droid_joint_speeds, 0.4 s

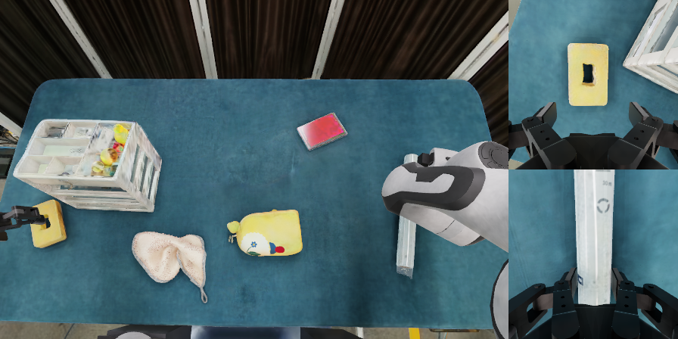R joints -13 14 -9 -149 7 163 -62, 399 -417 28, 0 0 -100, -18 -98 0, 40. L joints 30 -10 14 -161 -10 153 -18, 283 508 118, 11 -6 -99, 44 -89 10, 85. Camera 180 -31 841, 35 2 -94, 5 -100 -1

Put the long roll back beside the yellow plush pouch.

[0.01, -0.04, -0.01, -0.01, -0.02, -0.02, 0.02, 1.00, 0.00, 0.00, 0.00, 0.00, 0.00, 0.00, 0.00, 0.00]
